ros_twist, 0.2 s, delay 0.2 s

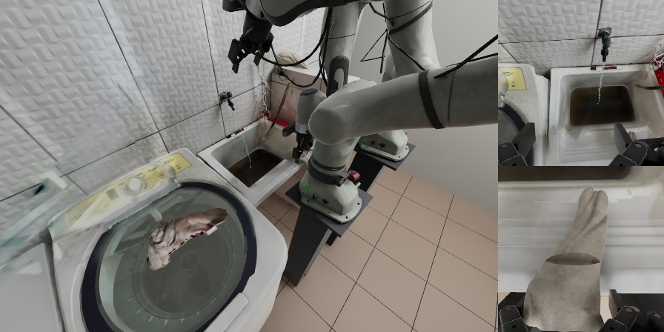R 202 37 19, -8 0 -100, 6 -100 0, 82. L 346 273 489, 48 -3 -88, -2 -100 2, 88. Camera -183 706 700, 55 -45 -70, -66 -75 -4

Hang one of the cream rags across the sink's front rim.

right_twist: {linear: {x: 0.002, y: -0.001, z: -0.001}, angular: {x: 0.00, y: 0.00, z: 0.00}}
right_gripper: {position: 0.042}
left_twist: {linear: {x: 0.000, y: 0.000, z: 0.000}, angular: {x: 0.00, y: 0.00, z: 0.00}}
left_gripper: {position: 0.088}
